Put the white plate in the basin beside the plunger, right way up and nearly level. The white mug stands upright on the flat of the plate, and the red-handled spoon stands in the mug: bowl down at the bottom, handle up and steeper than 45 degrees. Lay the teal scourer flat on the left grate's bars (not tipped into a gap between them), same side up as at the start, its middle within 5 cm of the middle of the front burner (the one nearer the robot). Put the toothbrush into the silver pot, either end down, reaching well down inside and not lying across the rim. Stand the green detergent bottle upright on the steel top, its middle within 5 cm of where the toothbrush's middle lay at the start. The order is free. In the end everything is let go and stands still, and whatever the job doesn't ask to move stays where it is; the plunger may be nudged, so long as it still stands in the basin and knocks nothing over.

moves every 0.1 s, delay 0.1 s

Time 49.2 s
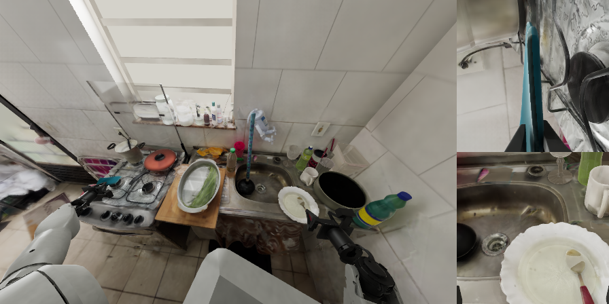C544 R593635300505542591599507491089e557646153 L308677361499533594497594467010e378619233 E525546

L498509510500502500491
L497506505
L499511502e497495510
L498507500e497495506
L497500500
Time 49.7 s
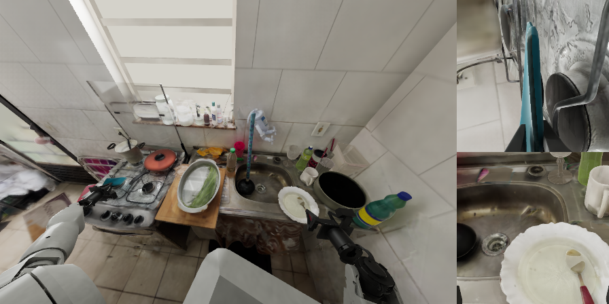C544 R593635300505542591599507491089e557646153 L309683363502532595498595468010e377618242 E525546

L496499499
hold
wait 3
L499499500500500500514
L500499500500500500505
R503501508 L500502500500500500519
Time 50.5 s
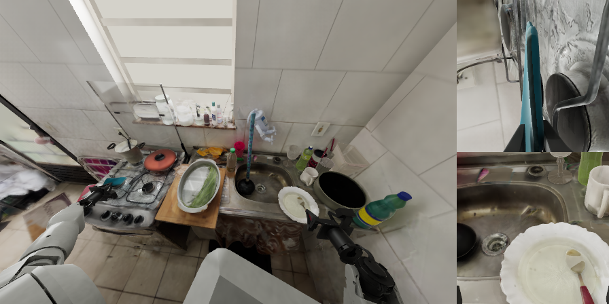C544 R593635300505542591599507491089e558646155 L308683363501533594497594467017e377618242 E525546

R506502516 L500504500500500500513
R513506534500501499500 L500502492501500499509
R521505549 L501498486
R526506560500502498492e529509559 L501495476e493493470
R528506564500502498492e530506563 L501495467e491490461
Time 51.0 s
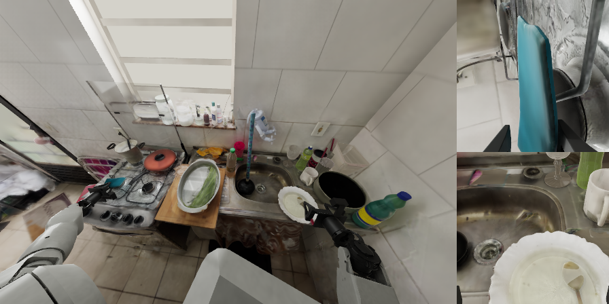C544 R598639313506542590599506490087e562648165 L308682362501532595497595468029e376617239 E525546

R529507568499501498493e529502566 L500483462
R534508571e529499569 L500473461
R538507574499502498500e529495572 L514457467497496497500
R539506577499502498500e528490575 L529451470494493493500
R542506579500503498500e527486577 L551448479491489488500e531510432
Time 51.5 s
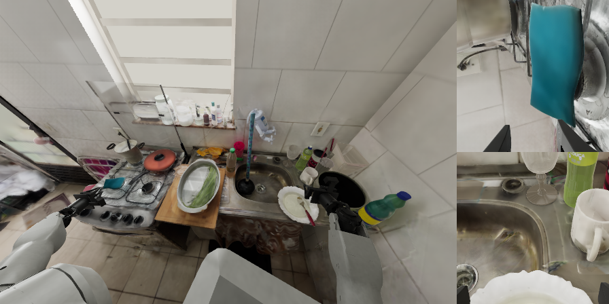C544 R610645338508545589599504489079e573649190 L308671347499535594499594465029e374613218 E525546

R545505581500503498500e527481579 L565450482489486484500e542521441
R547505583499503498500e526476582 L576449486487482481505e548528452
R548504584499503498500e526470584 L584445489487481480505e548529463
R549503584499503498500e525465584 L586442491487481479505e544528476
R549502583499503498500e523459585 L584441492488481479500e538526488
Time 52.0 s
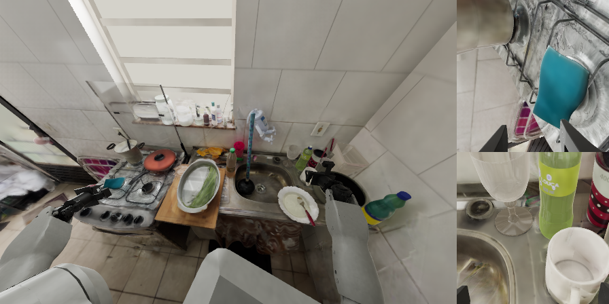C544 R625649363513546588599501485079e582643215 L330655342487553584524584451033e385618200 E525546

R540501571e519462573 L569452495491485484500e530523498
R533499559e515465561 L551465498495491489500e522518504
R520496540e509475541 L523482502500497495500
R510494522e504485523 L502496500
R501494509 L497501497
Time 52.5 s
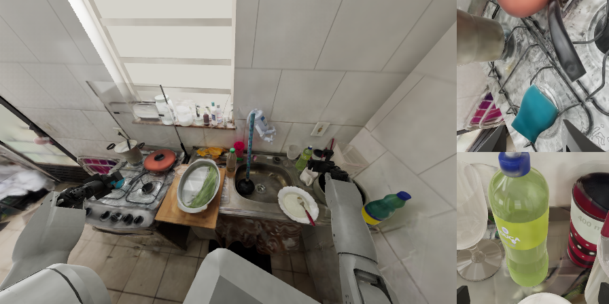C544 R640648386516546587598499482079e588633236 L353638341485564575547572449035e395626199 E525546

R496501501
R496505499
R497503500
R497500501
R498499501
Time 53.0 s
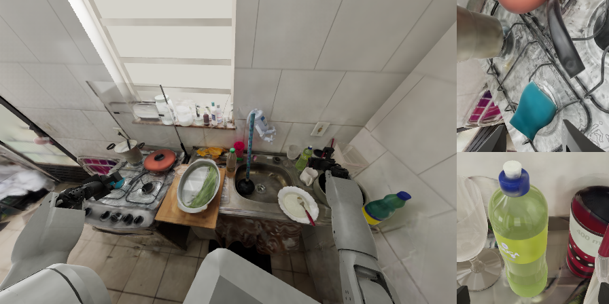C544 R639649386516546588598500483079e589632238 L352639340485564575548571449035e395626199 E525546

hold
hold
hold
R499504508500501500493
R498508517500502500493
R496513528500502500491
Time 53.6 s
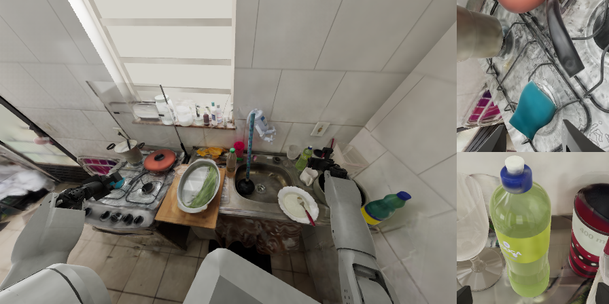C544 R639651387516546587598500482074e588631240 L352639340485564575548571449035e396626199 E525546

R496510537501502500495
R500505535
R502503529
R504506524
R506509523
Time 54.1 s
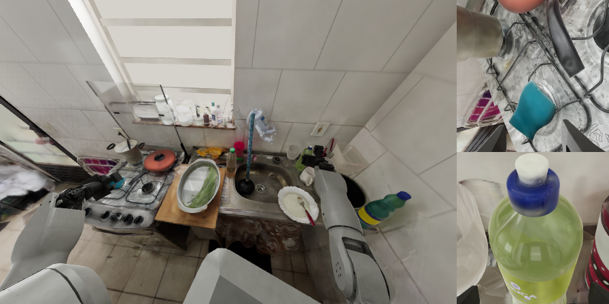C544 R639659402518546587598500480067e586620255 L352639340485564575548571449035e396626199 E525546

R505506521
R502502520
R501498513501500500478
R500495507501500500478
R501494503501500499487
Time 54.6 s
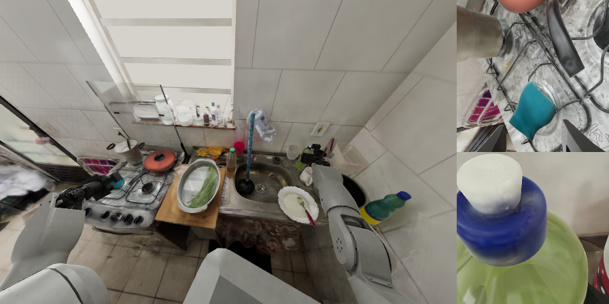C544 R641661409518546587598500479058e586610265 L352639340485564575548571449035e396626199 E525546

R501498500500500499488
R500498500500500500488
R501486499
R501477496
R501460494
